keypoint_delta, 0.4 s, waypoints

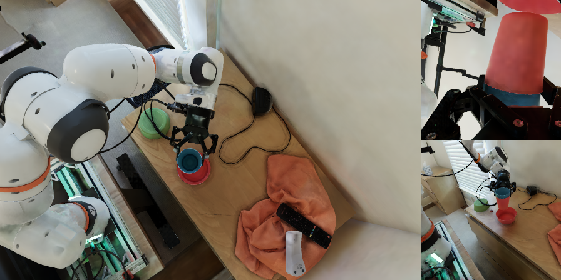R -66 901 77, -21 21 -96, 97 18 -17, 76. Camera 1065, 0 99 16, 100 0 0

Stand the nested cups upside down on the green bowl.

R429504565558478482477481505
